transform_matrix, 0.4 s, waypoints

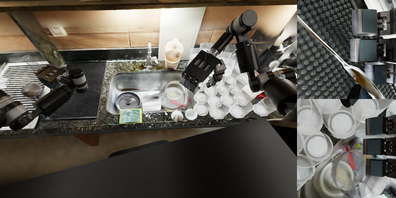R 392 -406 123, 10 -41 -91, -20 -90 38, 34, tips -111 -65 131, -103 -105 130, -78 -122 131, -57 -142 123. L 723 396 10, 0 -4 -100, 5 100 -4, 0, tips -110 78 120, -92 89 109, -55 89 103, -33 107 97. Base. Head -14 57. Camera 40 -17 675, 53 -13 -84, -24 -97 0
right matrix: 0.974 -0.200 0.104 0.392 -0.141 -0.902 -0.409 -0.406 0.176 0.383 -0.907 0.123; gripper: 0.034; thumb: -0.111 -0.065 0.131; index: -0.103 -0.105 0.130; middle: -0.078 -0.122 0.131; ring: -0.057 -0.142 0.123
left matrix: -0.999 0.051 0.001 0.723 0.051 0.998 -0.041 0.396 -0.004 -0.041 -0.999 0.010; gripper: 0.000; thumb: -0.110 0.078 0.120; index: -0.092 0.089 0.109; middle: -0.055 0.089 0.103; ring: -0.033 0.107 0.097
base: 0.000 0.000 0.000
head: -0.247 0.999

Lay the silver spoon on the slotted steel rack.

right matrix: 0.974 -0.200 0.105 0.392 -0.141 -0.902 -0.408 -0.406 0.176 0.382 -0.907 0.123; gripper: 0.033; thumb: -0.111 -0.066 0.131; ring: -0.056 -0.142 0.123
left matrix: -0.999 0.053 -0.003 0.721 0.053 0.998 -0.042 0.407 0.001 -0.042 -0.999 0.062; thumb: -0.109 0.077 0.120; index: -0.092 0.089 0.110; middle: -0.055 0.090 0.104
base: 0.000 0.000 -0.001
